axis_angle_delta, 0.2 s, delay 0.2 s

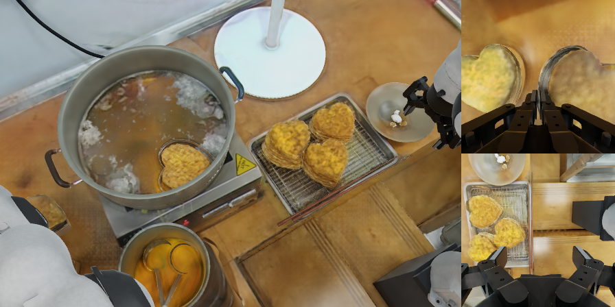R 322 -372 426, -4 -1 -100, -100 1 4, 85. L 630 497 138, -2 8 -100, 96 -26 -4, 3. Camera 196 171 1182, 34 -20 -92, -51 -86 0

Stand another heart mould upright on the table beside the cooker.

left position: 0.9 0.0 -5.2; rotation: -0.23 -0.90 0.36 2.1; gripper: 0.0
